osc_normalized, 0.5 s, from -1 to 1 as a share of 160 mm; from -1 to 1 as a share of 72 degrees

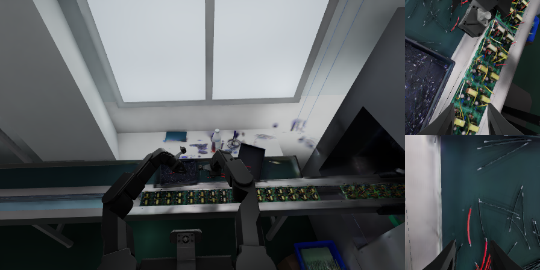R 611 -122 36, 10 16 -98, 99 6 11, 33. L 562 48 162, -8 -62 -78, -81 -42 42, 31. Camera -109 -54 1141, 70 -1 -72, -3 -100 -2

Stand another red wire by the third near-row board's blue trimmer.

[-0.006, -0.020, -0.079, 0.002, -0.002, 0.065, 0.77, 0.000, 0.000, 0.000, 0.000, 0.000, 0.000, 0.35]
